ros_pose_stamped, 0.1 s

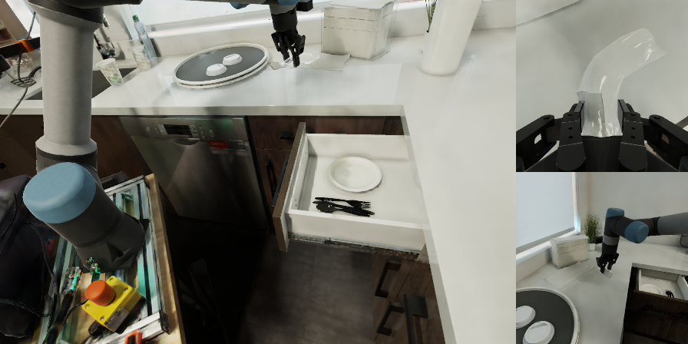R 536 -520 100, 8 -9 -99, -79 -61 0, 36. Camera -351 -446 420, 73 10 -67, -1 -99 -16
pose: {position: {x: 0.5360, y: -0.5198, z: 0.0997}, orientation: {x: 0.896, y: -0.440, z: 0.055, w: 0.025}}
gripper: {position: 0.0359}

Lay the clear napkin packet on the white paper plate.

pose: {position: {x: 0.4182, y: -0.5605, z: 0.0921}, orientation: {x: 0.829, y: -0.556, z: 0.051, w: 0.032}}
gripper: {position: 0.0000}
